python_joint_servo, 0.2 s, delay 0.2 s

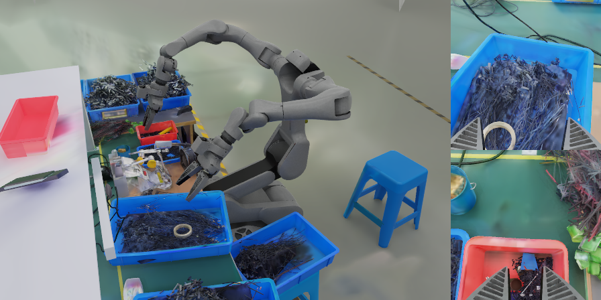R joints 40 -39 -137 -75 151 -49 -30, 671 -275 82, 39 0 -92, 1 -100 1, 35. L joints -71 70 158 -111 -131 28 37, 644 378 169, 70 7 -71, 9 -100 -1, 91. Camera 888 1480 1112, -28 -77 -56, -94 34 0
right.servo_j([0.702, -0.675, -2.391, -1.303, 2.630, -0.850, -0.528])
right.gripper.move(0.035)
left.servo_j([-1.241, 1.221, 2.753, -1.937, -2.292, 0.494, 0.654])
left.gripper.move(0.091)

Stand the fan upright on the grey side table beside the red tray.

right.servo_j([0.818, -0.887, -2.327, -1.403, 2.314, -1.013, -0.321])
right.gripper.move(0.036)
left.servo_j([-1.266, 1.265, 2.735, -1.898, -2.149, 0.667, 0.424])
left.gripper.move(0.094)
